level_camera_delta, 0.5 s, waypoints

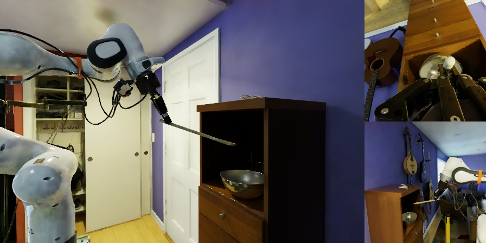R -51 3 623, 46 88 10, -19 -1 98, 9. Camera 533, 0 1 100, 100 0 0

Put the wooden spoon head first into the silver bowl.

R606614532497482509491
